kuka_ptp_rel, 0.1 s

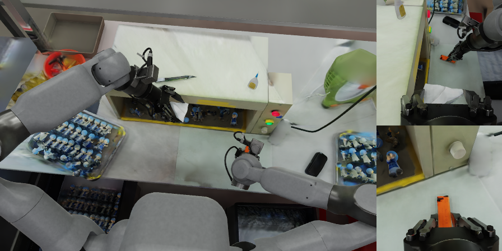R joints 57 29 -113 131 143 11 63, 417 -276 14, 48 -18 -86, -35 -94 0, 23. L joints 97 55 -72 -96 -92 20 54, 450 0 288, 1 -62 -78, -100 -1 0, 72. Camera 51 -46 1124, 39 2 -92, 9 -100 1

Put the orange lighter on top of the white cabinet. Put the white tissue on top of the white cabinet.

R: PTP_REL {A1 1.06, A2 -0.53, A3 0.13, A4 0.25, A5 0.17, A6 -1.58, A7 0.07}
R: GRIP(0.0)
L: PTP_REL {A1 -0.06, A2 0.27, A3 -0.07, A4 0.82, A5 -0.03, A6 0.23, A7 0.34}
L: GRIP(59.5)
